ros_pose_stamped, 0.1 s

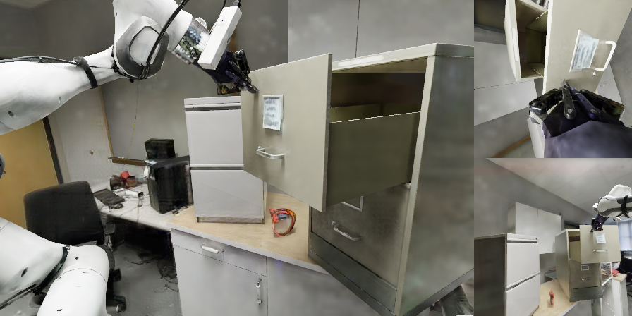R 411 -221 697, 74 -38 -56, -52 22 -83, 0. Camera -175 -548 681, 81 53 -25, 54 -84 -5
pose: {position: {x: 0.4109, y: -0.2210, z: 0.6966}, orientation: {x: -0.476, y: 0.743, z: -0.406, w: 0.236}}
gripper: {position: 0.0001}

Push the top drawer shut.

pose: {position: {x: 0.5132, y: -0.2754, z: 0.7012}, orientation: {x: -0.450, y: 0.747, z: -0.419, w: 0.252}}
gripper: {position: 0.0005}
